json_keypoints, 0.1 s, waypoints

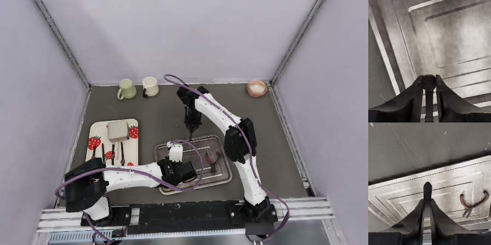R 373 -60 95, 13 -2 -99, -14 -99 0, 9. L 177 31 56, 62 0 -78, -6 -100 -5, 19. Camera -105 -2 918, 53 -2 -85, -2 -100 1
{"right": {"points": [357.0, -58.3, 214.3, 374.5, -46.1, 95.3, 370.5, -74.8, 95.3]}, "left": {"points": [101.8, 31.9, 150.2, 175.3, 12.0, 55.5, 177.7, 50.9, 57.3]}}

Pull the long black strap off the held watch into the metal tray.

{"right": {"points": [335.3, -57.5, 221.8, 340.9, -48.1, 101.8, 339.6, -68.1, 101.9]}, "left": {"points": [112.1, 43.6, 131.9, 196.4, 46.6, 46.0, 192.9, 66.3, 45.6]}}
